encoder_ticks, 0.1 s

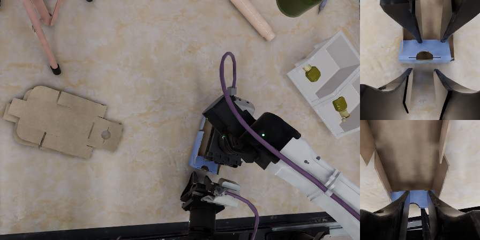R joints 42 118 89 -64 1 59, 247 -48 34, -6 -4 -100, -31 -95 5, 27. L joints -77 100 41 11 -48 -39, 194 -17 25, 83 -26 -50, -30 -95 -1, 33. Camera 302 199 703, 5 -24 -97, -1 -97 24
2522,3390,3057,1318,2055,2722,27,1175,3188,2510,2178,1501,1603,33

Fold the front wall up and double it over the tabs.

2526,3354,3065,1306,2061,2731,26,1182,3188,2509,2189,1518,1622,33
